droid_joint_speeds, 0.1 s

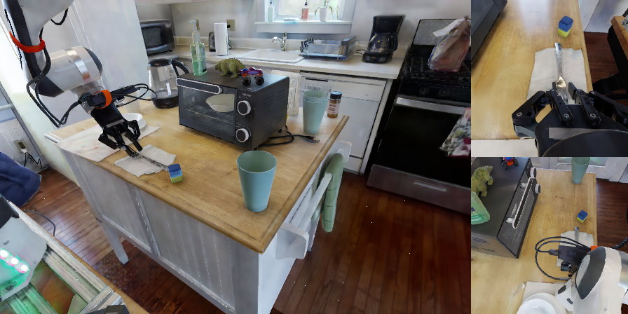R joints -20 31 50 -135 -62 108 -13, 394 89 30, 0 -66 -75, -100 0 0, 33. Camera 12 -551 413, 71 46 -54, 52 -85 -4

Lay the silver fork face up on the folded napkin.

[-0.02, -0.06, 0.06, 0.04, 0.15, -0.06, -0.02, 0.48]
